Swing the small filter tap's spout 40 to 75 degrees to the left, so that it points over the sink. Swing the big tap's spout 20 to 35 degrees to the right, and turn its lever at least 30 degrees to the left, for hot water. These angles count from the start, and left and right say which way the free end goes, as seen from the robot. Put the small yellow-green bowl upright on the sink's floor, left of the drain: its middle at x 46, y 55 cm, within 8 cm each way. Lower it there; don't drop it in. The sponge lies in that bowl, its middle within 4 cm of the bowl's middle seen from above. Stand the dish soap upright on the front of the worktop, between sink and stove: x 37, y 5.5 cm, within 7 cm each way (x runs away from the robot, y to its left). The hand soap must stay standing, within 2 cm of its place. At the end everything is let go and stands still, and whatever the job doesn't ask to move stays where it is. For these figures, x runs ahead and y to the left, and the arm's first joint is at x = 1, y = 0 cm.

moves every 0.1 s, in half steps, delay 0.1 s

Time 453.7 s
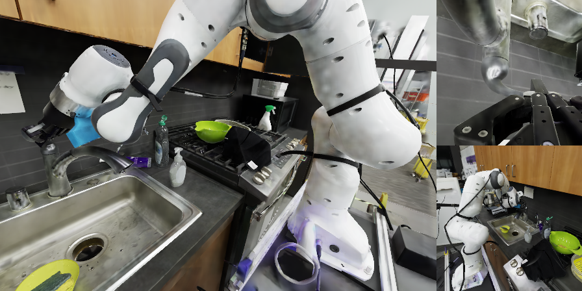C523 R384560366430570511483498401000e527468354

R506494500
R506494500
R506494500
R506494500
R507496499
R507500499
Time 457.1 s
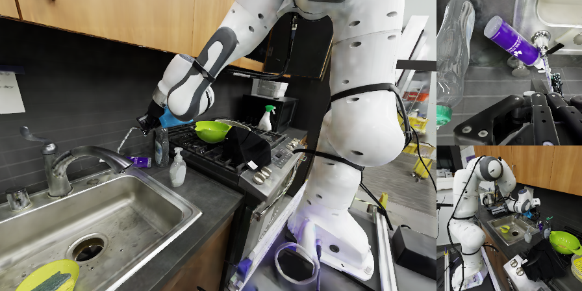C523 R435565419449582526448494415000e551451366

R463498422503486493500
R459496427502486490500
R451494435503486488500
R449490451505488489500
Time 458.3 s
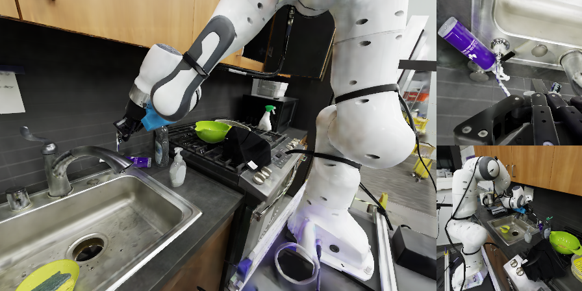C523 R426564399452585520460499408000e549451360

R483502504
R488504502
R496502500
hold
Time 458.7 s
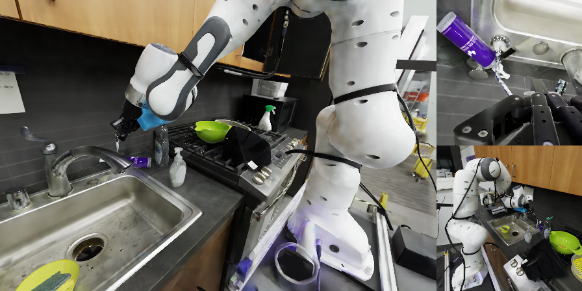C523 R423565400452585521460499409000e547452360

hold
R504498500
R504498500
R504498500
R504498500
R504498500
R504498500
R504498500
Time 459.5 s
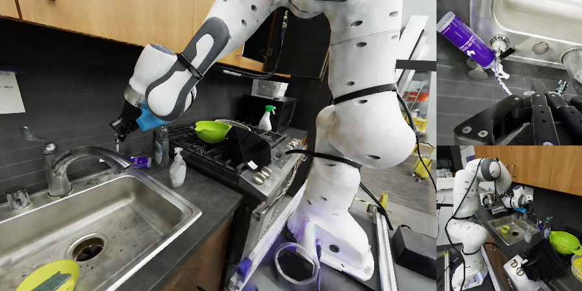C523 R423565400452585521459499409000e547452360

R504498500
R504498500
R504498500
R504498500
R504498500
R504498500
R515482500
R525466502
R529440499495506517500
R531420498491514533500
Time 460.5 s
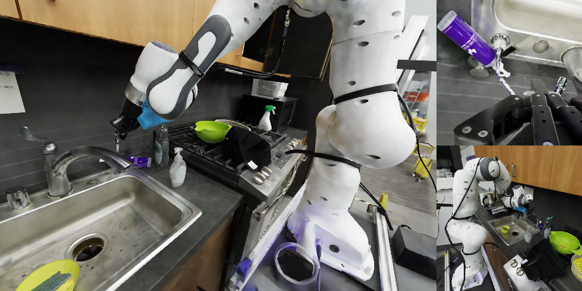C523 R424561400451584521459499409000e550451360

R517414490484520550500
R504416484480524559500
R458430461479524556500
R415442439480522550500
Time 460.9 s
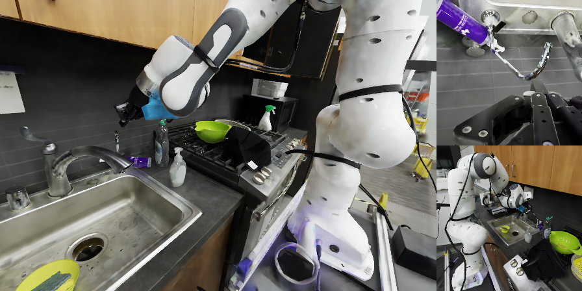C523 R424548398433571521452480415000e555448358

R375462421483514536500
R346478418487510527500
R329490428492508520500
R318496438492506519500
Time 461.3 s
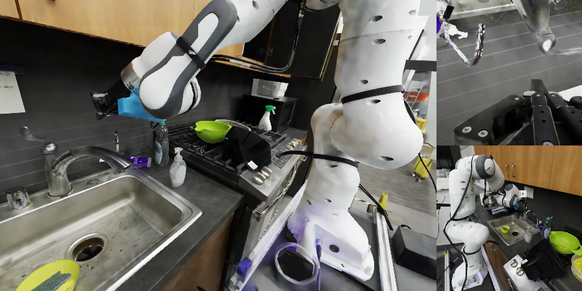C523 R409541383424562518452464420000e549451353

R324506443496506516500
R335514450495506511500
R357524459499506508500
R373528463500504506500
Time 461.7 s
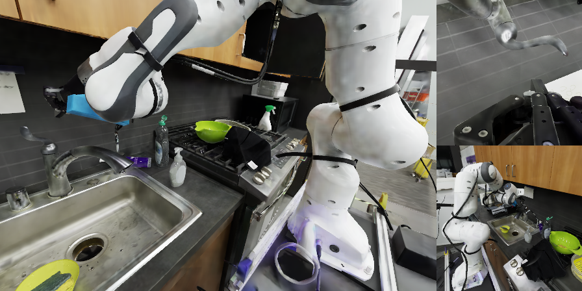C523 R391540374421558517453459422000e538458347

R398530474
R419532482
R441526495
R458522502
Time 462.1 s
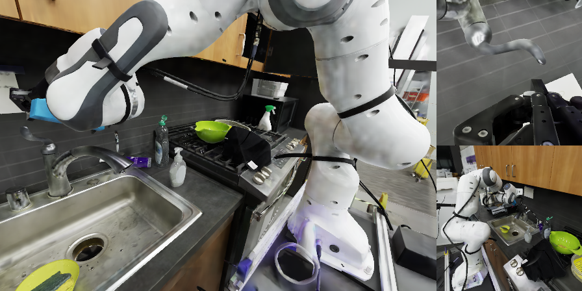C523 R379543368420557517454458422000e529466342

R469516507
R477516508
R480516507
R483516506
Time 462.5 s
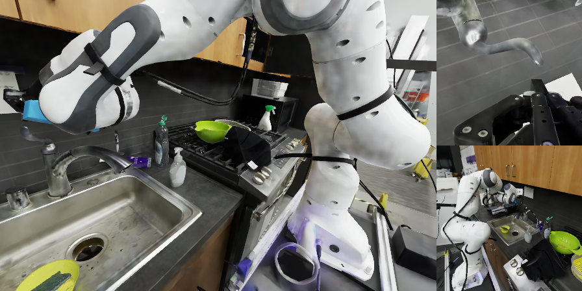C523 R377543368420557518453458422000e527469341

R485516505
R488512504
R493506501
hold
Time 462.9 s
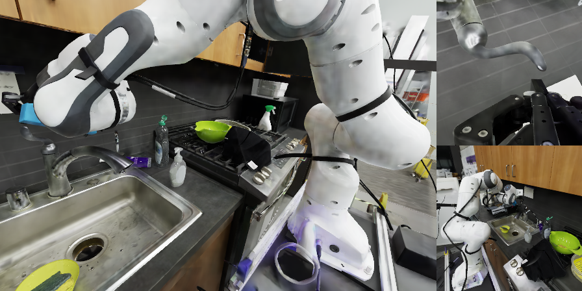C523 R375545368420557518453458423000e526471341

R502496501
R504496502
R504496500
R504498500
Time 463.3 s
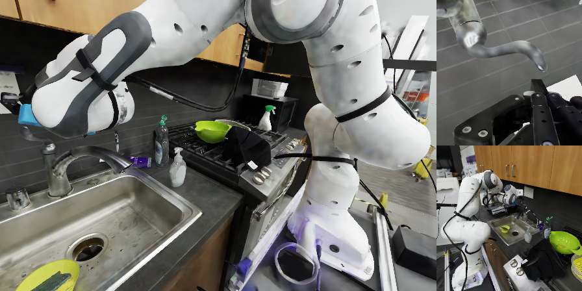C523 R375545369420556518453458422000e525471341

R504498500
R504498500
R504498500
R504498500
R504498500
R504498500
R504498500
R504498500
R504500500
R504502500
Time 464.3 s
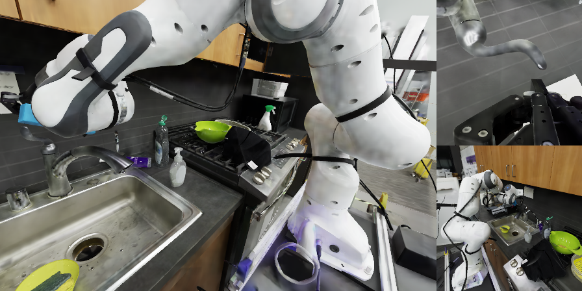C523 R375545369419556518453458422000e525471341

R504502500
R504502500
R506508496
R507512492
R506512492
R505514487
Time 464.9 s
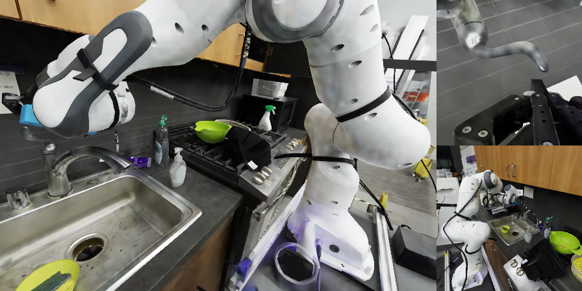C523 R375546369420557518453459422000e525471341

R503512486
R501512487
R502510486
R502510486
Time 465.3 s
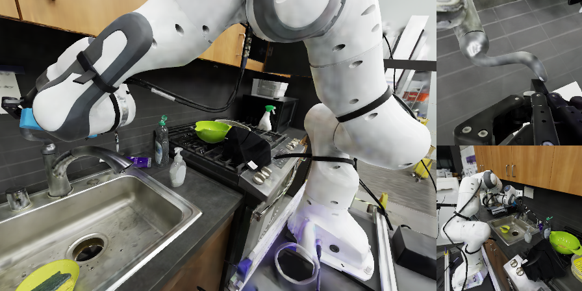C523 R376548367421558518453459422000e526471340

R501510487
R500512485
R500516483
R501516481
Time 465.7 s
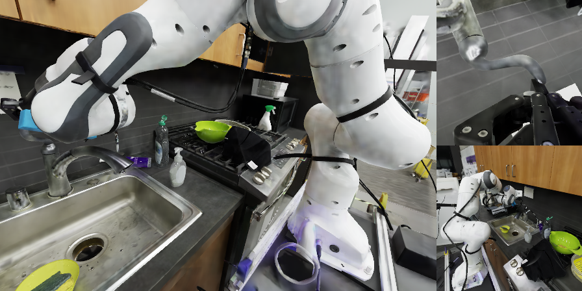C523 R377548366421558518452459422000e526471339

R501518481
R501520481
R500520483
R497516486
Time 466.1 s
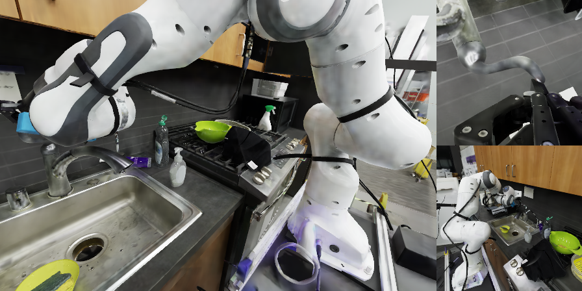C523 R377549364421558517452459422000e526471338

R496514490
R494512493
R493512495
R493512495
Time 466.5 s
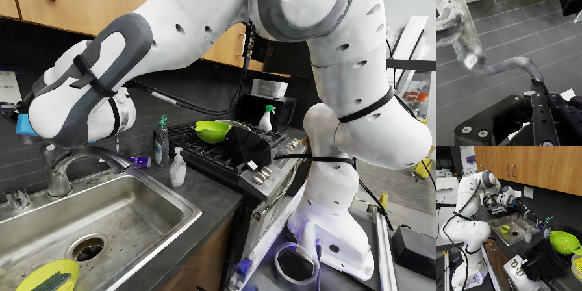C523 R378550363421558517453459422000e526471338

R493512495
R494510498
R494508498
R496508498
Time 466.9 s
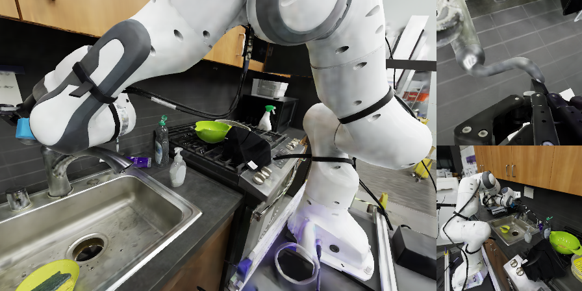C523 R377550363419556519453459422000e525472337

R497506497
R497506497
R497506497
R501488507
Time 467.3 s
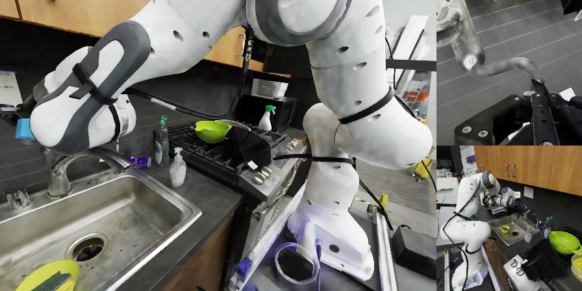C523 R377550363419556519453458422000e525472337

R507470516
R543458543503496497514
R579444571509490495508
R625444596514484493515
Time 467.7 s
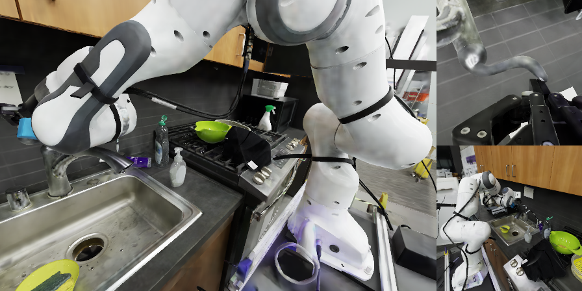C523 R379550366420556519453459422012e527469341

R658444606518478492507
R681456602519476486519
R692468591520476478511
R691486582519480464520
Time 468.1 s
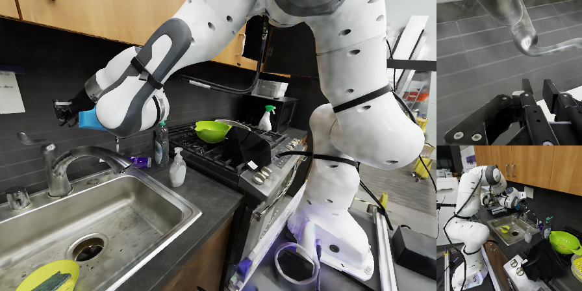C523 R399549385422560518456468416029e538459354

R688502579517484453511
R679520575514492439519
R669526578515498431511
R655522581519512432520
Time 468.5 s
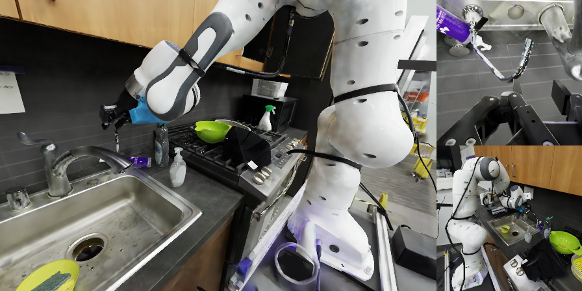C523 R423556398442579519453487413048e551450360

R642516586521526437512
R620504586529540449520
R599490586534550458512
R575476587541556469519
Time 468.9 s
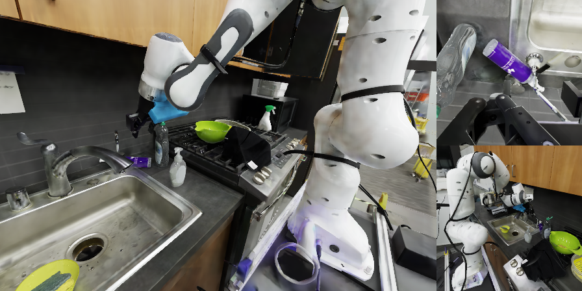C523 R443562410473589536440514422067e557447359

R561468588544560477512
R544470604542554502518
R532478623540544525512
R514486618528522544509
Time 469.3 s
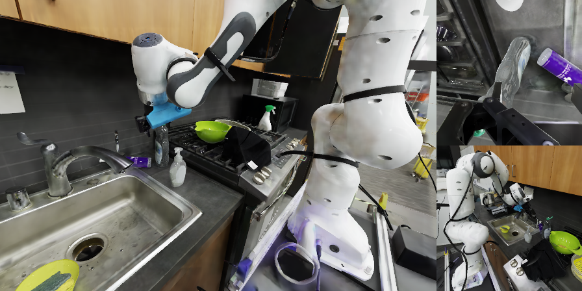C523 R452561422491581558421530446085e556448359

R504492601514502555500
R497496570503488555500
R499496549497484550500
R500494532495486539500
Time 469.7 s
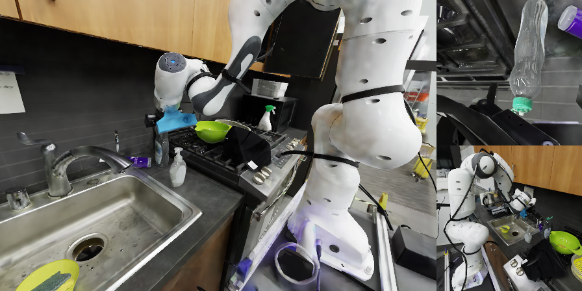C523 R452562436470571563416512447088e555448362

R495494522496488531500
R493492512497490518500
R487488510500494511500
R485484509500496506500
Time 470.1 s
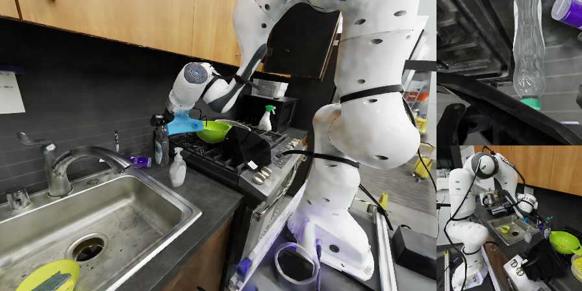C523 R453563438460569561417502444088e556448363

R487484510500496504500
R488484508501494503500
R490484509501494503500
R492486510
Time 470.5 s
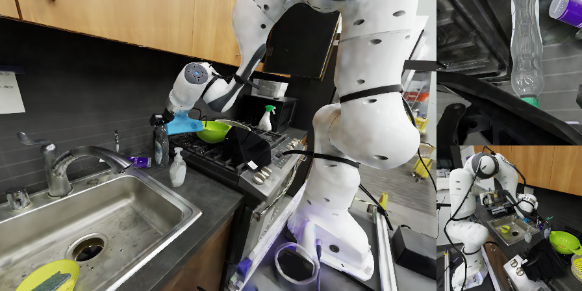C523 R452562438459568560418501443088e555449364

R497490507
R498496504
hold
hold
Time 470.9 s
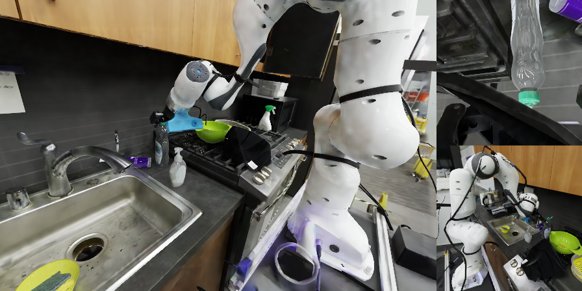C523 R452561439457568560419500442088e555449364

hold
hold
hold
hold
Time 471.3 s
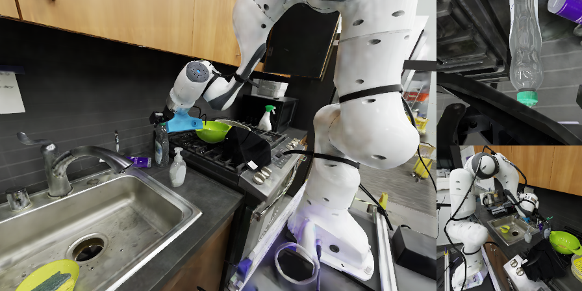C523 R451561439457568560419500442088e555449364

hold
R495510513502498501500
R490518524502496501500
R480534539502494501500
R470548548500494500500
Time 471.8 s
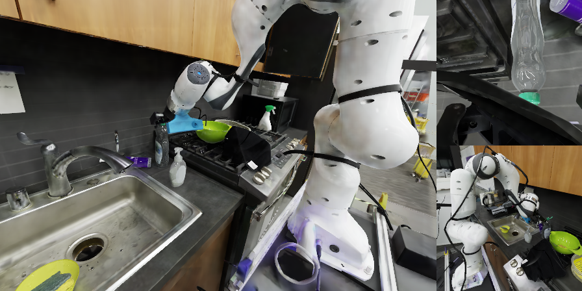C523 R451562441456567560420500441088e552450365

R462554549500496500494
R458556545498496499494
R458548535498498499494
R463538528
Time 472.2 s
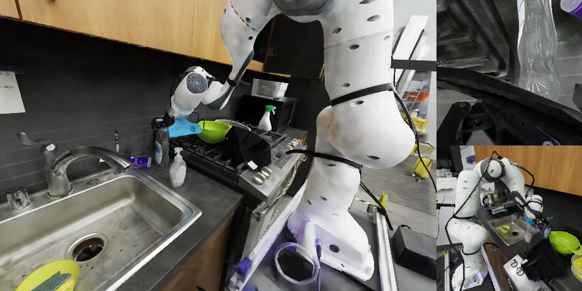C523 R448570448456567559420501440081e545455369

R472520516
R479508509
R488498504499498502460
R491494501499498502460
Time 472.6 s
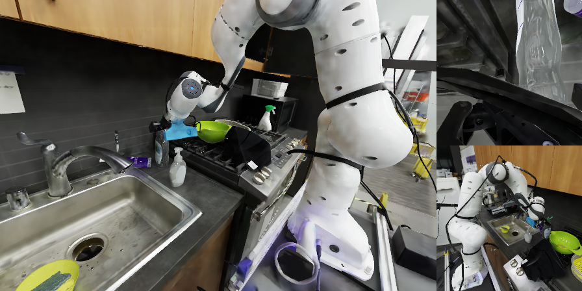C523 R445573450456568559420501440077e540459371

R494494500499498502460
R496496500499498502460
R496496498500498500460
R498498499500498500460
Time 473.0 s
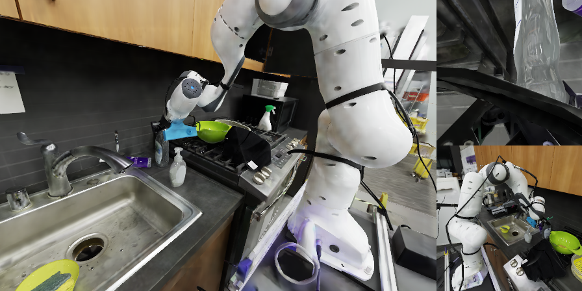C523 R444573450455567559421500439046e540459371

R498498499500500500460
R498498499500500500460
R500498500500500500460
hold
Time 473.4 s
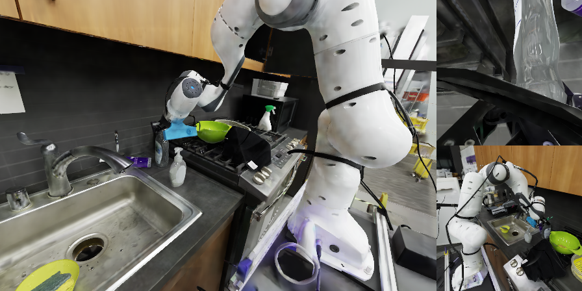C523 R444573450455568558421500439044e540459371

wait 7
R502478501
R503458503
R517424500
R531396498503502499490
R568380480503508499490
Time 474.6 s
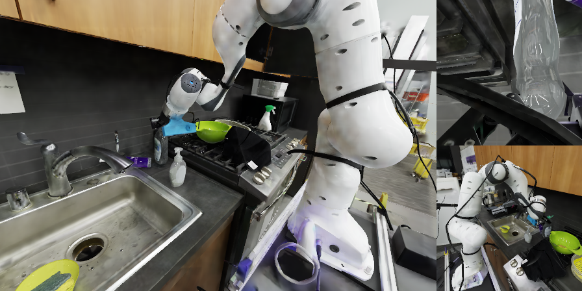C523 R443566452455567559420499439044e545456370

R605380461501514498490
R640392443501522498490
R662404430500528496490
R672432413498536495490
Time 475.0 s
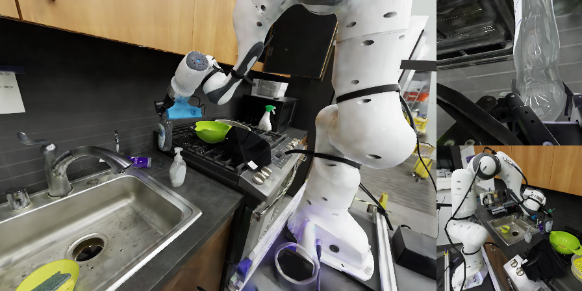C523 R453548450458565563416498446044e561448366

R675454399498542495490
R672482387497546492490
R665498382496548494490
R654518382498548495490
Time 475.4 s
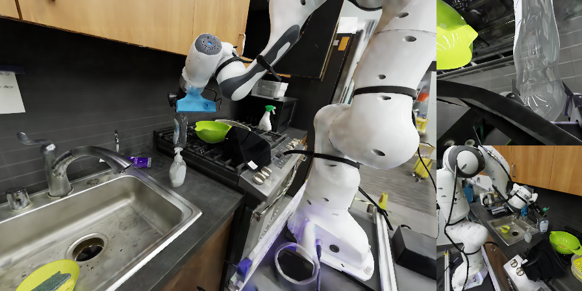C523 R473541438474567570406499465044e584442361

R645530384499548497490
R632546390501546498490
R619554393501542498490
R609562398501538498490
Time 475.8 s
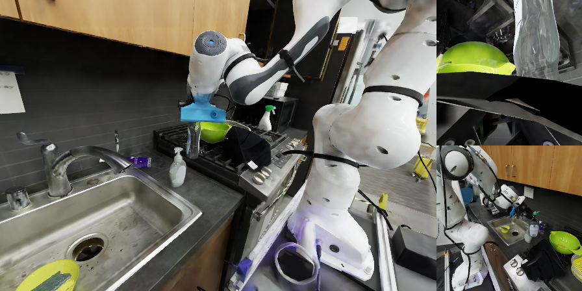C523 R489547422490568573401499487044e595441357

R601566401501536498490
R587570414503530499490
R576572430503526497490
R560568453505520498490
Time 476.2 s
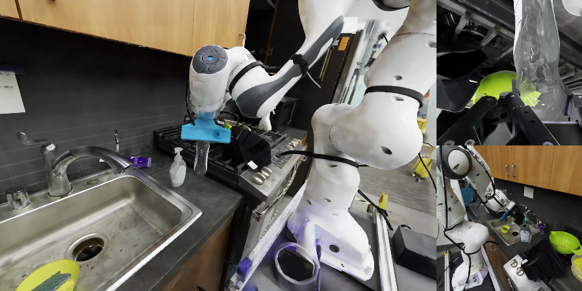C523 R498557409499569573400498501044e594441356

R547566474506516496490
R535558488506512496490
R526552495504508495490
R519546497504504495490
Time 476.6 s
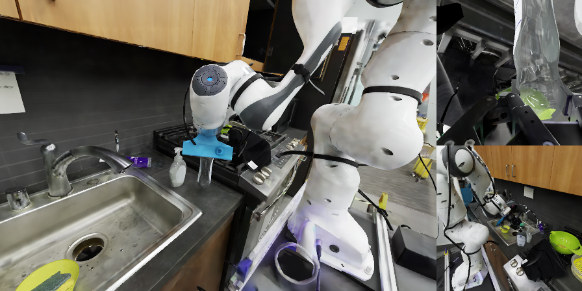C523 R502565405504569573400499506044e589441355

R512544498
R509530499
R506518500
R506508502
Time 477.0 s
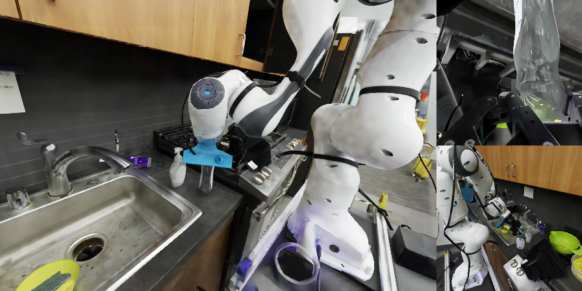C523 R504571405506569573400501507044e584441355

R503502503
R503502503
R504502502
R506502502
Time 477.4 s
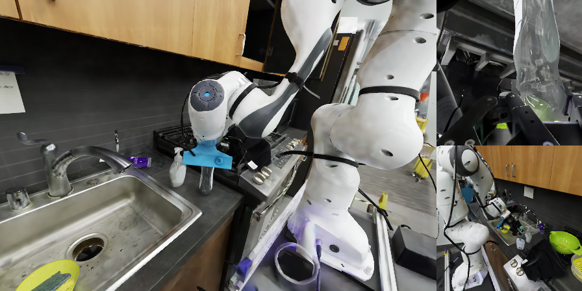C523 R504571405505568573400500507044e583441355

R506502500
R506500500
R506500500
R506498500
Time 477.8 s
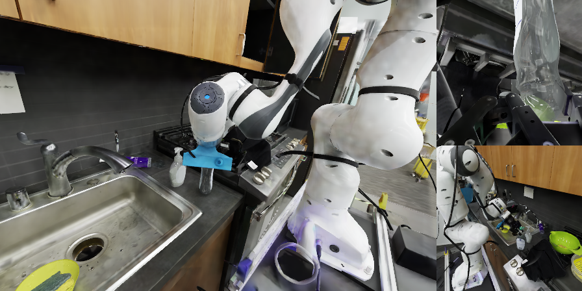C523 R504572405505568573400500507044e583441355

R506498502
R506498502
R506498502
R504498500
hold
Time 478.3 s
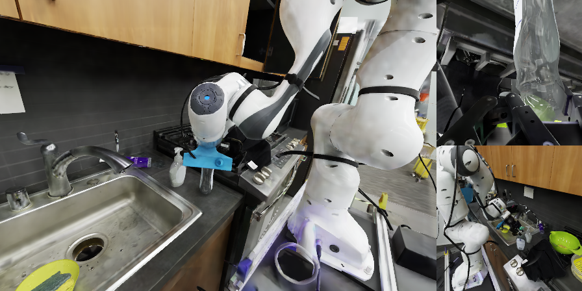C523 R504572405506567574400501507044e582441355

hold
hold
hold
R502498501499500502540
R502498501499500502540
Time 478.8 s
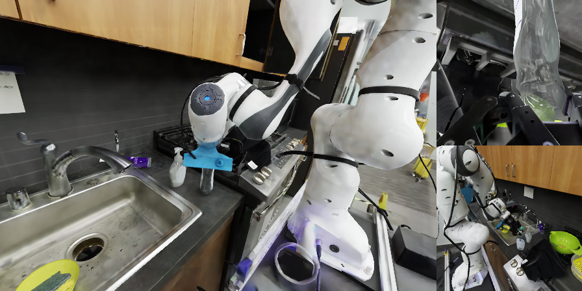C523 R504572405506567574400501507044e582441355

R502498501499500502540
R500498500499500502536
R500498500500500500527
R500500500500500500518
